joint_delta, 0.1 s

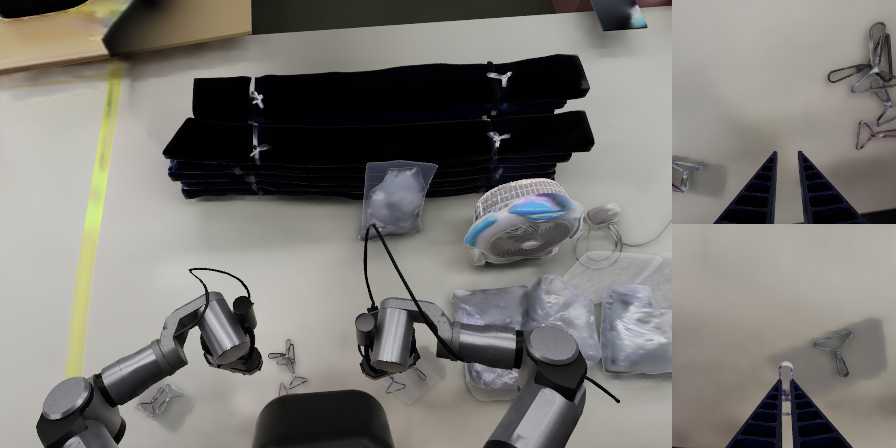R joints -61 -55 69 -116 -67 84 -28, 275 -168 62, 1 -2 -100, 23 -97 2, 9. L joints -51 49 -53 -107 65 94 44, 306 170 64, -5 2 -100, -28 -96 0, 21. Camera 50 -44 1299, 44 -2 -90, -8 -100 -1

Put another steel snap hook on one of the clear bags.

R508474508476506488454491 L479458495535493510469499
